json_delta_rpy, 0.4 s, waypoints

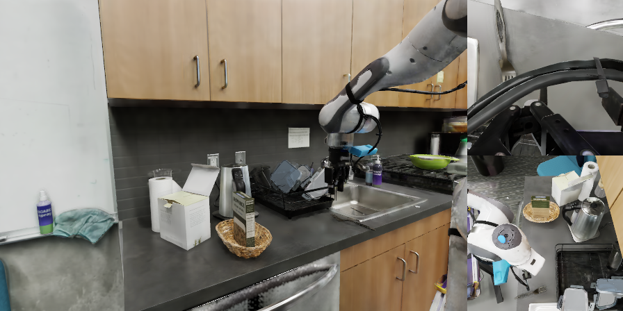R 389 -292 278, 3 3 -100, 7 100 3, 62. Camera 24 541 523, 74 -66 -12, -67 -75 -3

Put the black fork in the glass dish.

{"arm": {"position": {"x": -34.8, "y": -98.6, "z": -100.0}, "rotation": {"roll": -1.6, "pitch": -0.1, "yaw": 4.1}}}
